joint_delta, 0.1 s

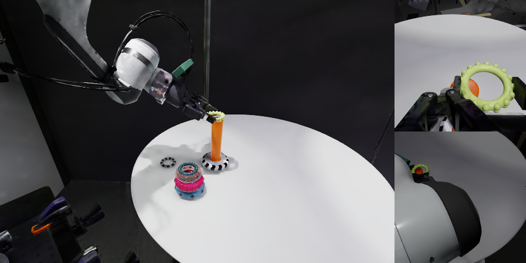R joints 8 18 -3 -121 -90 132 -48, 663 -83 215, 51 -71 -48, -81 -58 0, 65. Camera 185 -493 500, 61 63 -48, 71 -70 -1

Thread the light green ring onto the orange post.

R497516503524511513488460
